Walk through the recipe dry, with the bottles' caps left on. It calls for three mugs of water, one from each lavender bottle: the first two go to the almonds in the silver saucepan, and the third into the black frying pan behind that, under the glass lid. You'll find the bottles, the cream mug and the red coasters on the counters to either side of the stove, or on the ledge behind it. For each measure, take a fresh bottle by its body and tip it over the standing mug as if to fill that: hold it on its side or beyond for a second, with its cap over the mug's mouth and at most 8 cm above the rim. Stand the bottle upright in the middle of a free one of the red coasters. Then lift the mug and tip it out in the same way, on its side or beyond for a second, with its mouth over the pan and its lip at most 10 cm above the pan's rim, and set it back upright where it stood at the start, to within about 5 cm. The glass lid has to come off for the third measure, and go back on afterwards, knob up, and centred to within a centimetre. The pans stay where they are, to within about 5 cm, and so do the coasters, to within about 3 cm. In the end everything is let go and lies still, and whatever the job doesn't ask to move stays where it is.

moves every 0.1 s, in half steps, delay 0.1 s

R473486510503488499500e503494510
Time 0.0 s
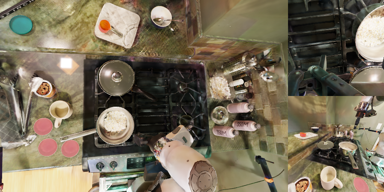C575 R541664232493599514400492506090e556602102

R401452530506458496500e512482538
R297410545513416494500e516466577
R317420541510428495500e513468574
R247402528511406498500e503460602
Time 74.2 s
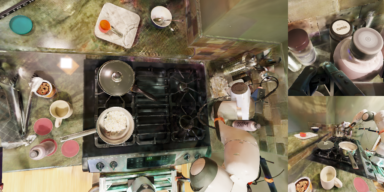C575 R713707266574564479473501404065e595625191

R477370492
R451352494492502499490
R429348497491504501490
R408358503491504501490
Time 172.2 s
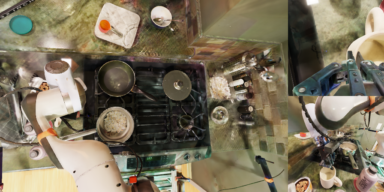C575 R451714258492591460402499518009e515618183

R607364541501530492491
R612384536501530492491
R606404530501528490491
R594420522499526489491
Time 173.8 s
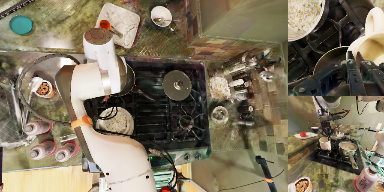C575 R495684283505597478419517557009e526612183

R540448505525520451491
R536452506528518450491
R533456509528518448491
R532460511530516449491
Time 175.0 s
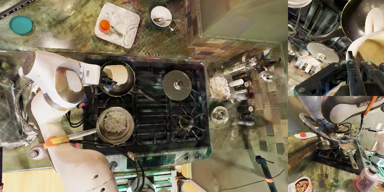C575 R507679290568573504454538581009e511618179

R537470510533514446491
R537474510533514446491
R535476510533512446491
R533478507532512450491
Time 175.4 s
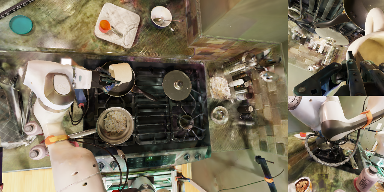C575 R511681292584554508468536588009e504625179

R526476505527508458491
R520472503522508465491
R518468502521506469491
R517464499520506473491
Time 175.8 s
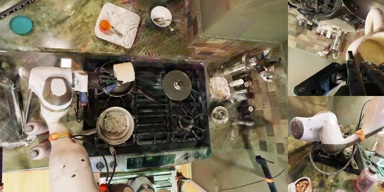C575 R515684293592537509478533592009e498632180

R515464499520504473491
R515466499520504473491
R511464498516504478491
R508462496512504483491
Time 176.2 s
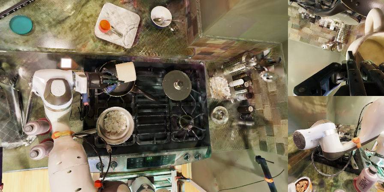C575 R517686294596528510482529594009e496636181

R504456495510502489491
R501452496510502491491
R501452496509502492491
R502454494509502492491
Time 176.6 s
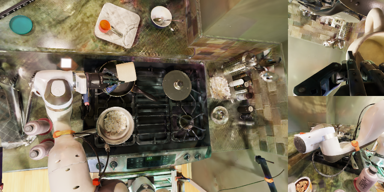C575 R517686294597524509484529594009e495638181

R502464494506500494491
R502478494
R502490494
R504498495
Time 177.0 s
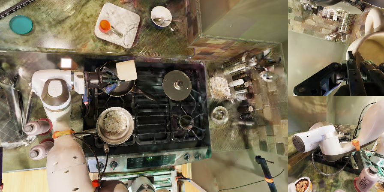C575 R517681294597520510485526595009e495638181

R504500495
R506502496
R506504496
R503506497
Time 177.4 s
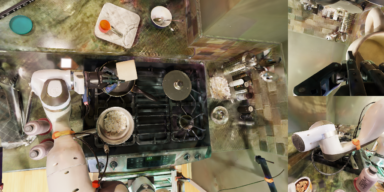C575 R517680294597520510485525596009e495637180

R501506498
R498506499
R497504501
R497502503
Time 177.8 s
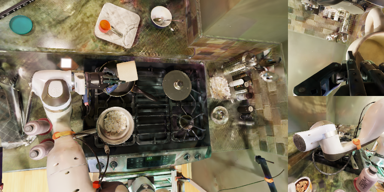C575 R517681293597520509485526595009e495637180

R499502504
R501502504
R501502504
R501502504
R501500504
hold
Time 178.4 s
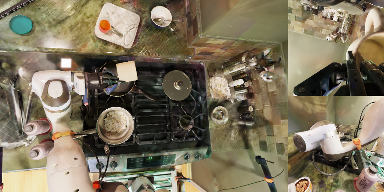C575 R517681293597521510485526595009e495636180

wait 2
R489486496491498514491
R475472492483494526491
R463466485474490538491
R455466478469488548491
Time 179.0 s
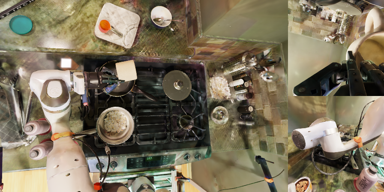C575 R516679294596525511482528594009e496634179

R451476475467488552491
R450484472465486552491
R452496473464486551491
R454506474464484549491
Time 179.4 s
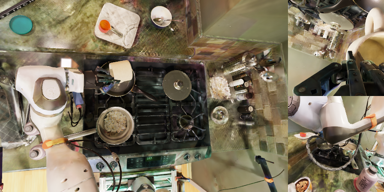C575 R509673291587547512469534589009e503624177

R455514476464484549491
R455516476464484549491
R453520476464484549491
R451520475466482550491
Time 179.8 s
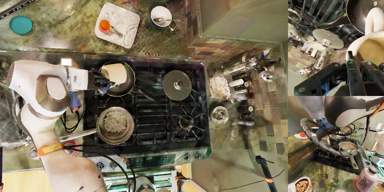C575 R503672287573567509454539580009e509617175

R451524475466482550491
R450526474466482550491
R450530472466482550491
R450532472466482550491
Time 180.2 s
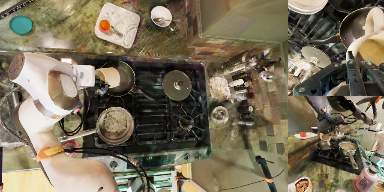C575 R497674284556583503440538570009e515613176

R448536472468480550491
R446540471468480550491
R443544470468480550491
R441548469469480548491
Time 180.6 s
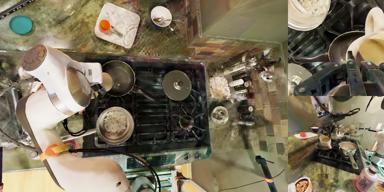C575 R491678280536593494426532559009e520611176

R432552464469478548491
R425556460467476548491
R416556455470476545491
R414554456474478540491
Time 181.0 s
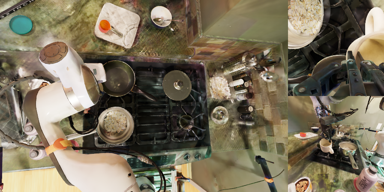C575 R481686274515597481414523545009e522610178

R415550458478480535491
R415550458479480531491
R416552461480480529491
R416556463481480530491
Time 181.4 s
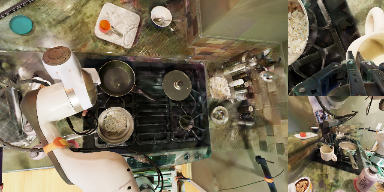C575 R471691267506596474408516535009e522611178

R436548478485486525491
R437552481486488523491
R435558480484486522491
R426564475483486524491
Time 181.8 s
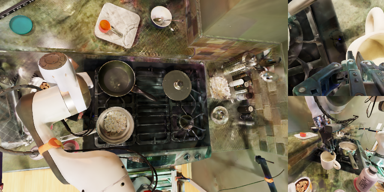C575 R462696261501595468404510526009e520612179

R440556484487488521491
R451562490488492517491
R463564496489494515491
R468564500489496513491
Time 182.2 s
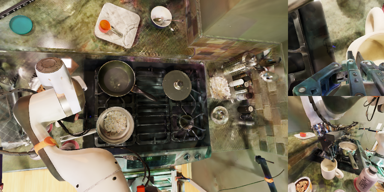C575 R454704256498593463402505519009e517614180

R472560501491498514491
R475548504492500512491
R481542506494502511491
R485536507494502511491
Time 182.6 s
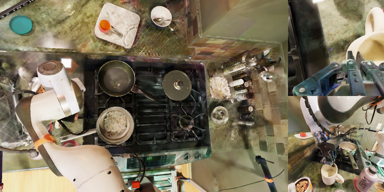C575 R452710255498592462401504517009e516616181

R487534508494502511491
R487534508492502510491
R487534508492502510491
R489536509495502509491
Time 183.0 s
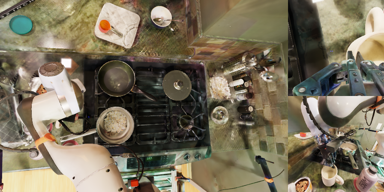C575 R452713255497592462401504516009e515617182

R489536509495504509491
R489530509495504509491
R487524508495502509491
R487518508494502511491
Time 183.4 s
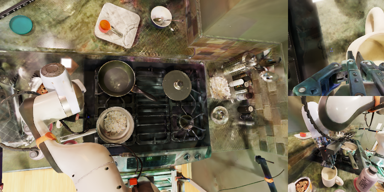C575 R452716255497592462401504516009e515618182

R487516508494502511491
R487514508494504511491
R489516507493504508491
R493514508496502507537
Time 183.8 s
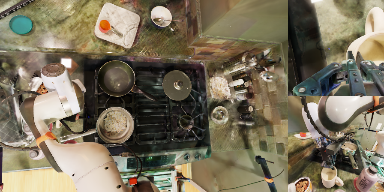C575 R451716255495592461401502517009e515618182

R495510509496502505537
R496504507499500502536
R496502505500500500525
R497504503501500498515
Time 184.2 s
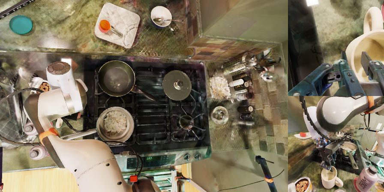C575 R451717256492591460402499518035e515619183

R499506502499500497505
R500506500
R502504501
hold
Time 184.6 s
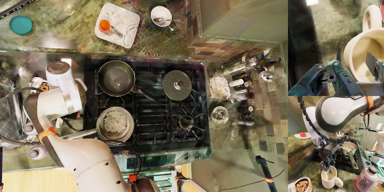C575 R450718257492591460402499518046e514619184

R503498497
R502496494
R502496494
R499496496
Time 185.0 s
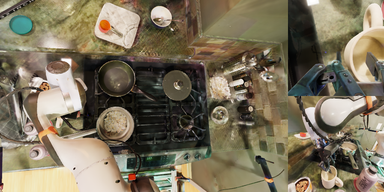C575 R451718257493591460402500517046e514620184

R501498496
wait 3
R501486504
R503472510
R503458516
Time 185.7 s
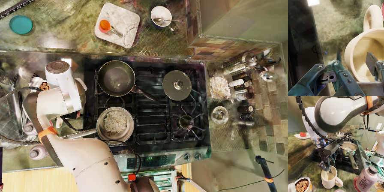C575 R451717257493591459401500517046e514620184

R504450520
R503448522
R504450525
R507452523
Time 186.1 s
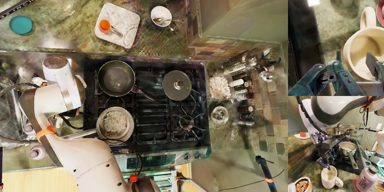C575 R451711259493591459401500517046e514620185

R511454523502500501500
R517456518
R521456513
R527454509503498497500
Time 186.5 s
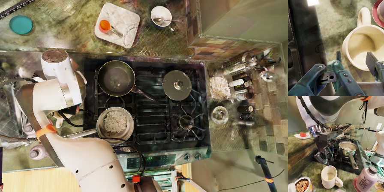C575 R452704261492591459401499517046e515620185

R532452505
R539452503503496497534
R544452500502496494534
R537466502501496496531
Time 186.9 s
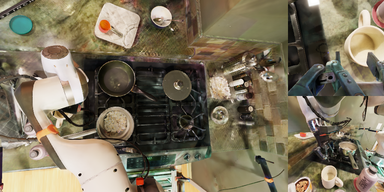C575 R454698262493591460401500517053e517618185

R527480503503496497521
R520492503503496497511
R518498502503496497500
R516500501503496497500
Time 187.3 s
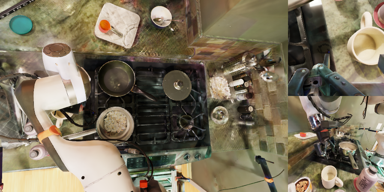C575 R456694262493591460401500517080e518617184

R516500501503496497500
R513498500
R507498498
R503498497
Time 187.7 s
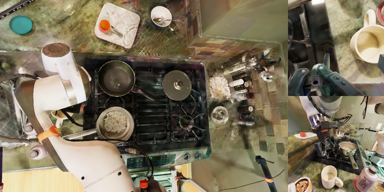C575 R458694263495592461401502516080e518617184

R501500496
R501502496
hold
hold
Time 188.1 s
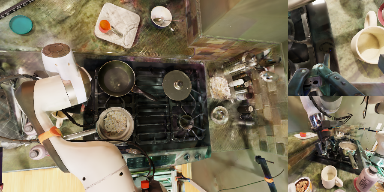C575 R458694262495592460401501515080e519616184

hold
R499502504
R498502506
R499502504
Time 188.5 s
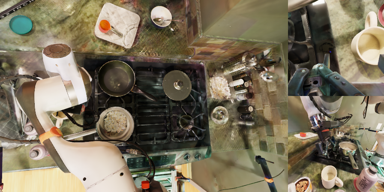C575 R459694262495592460401501515080e519616184

hold
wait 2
R508500507e502502505
R531500527502504501500e511500510
R569500557506508500500e528498518
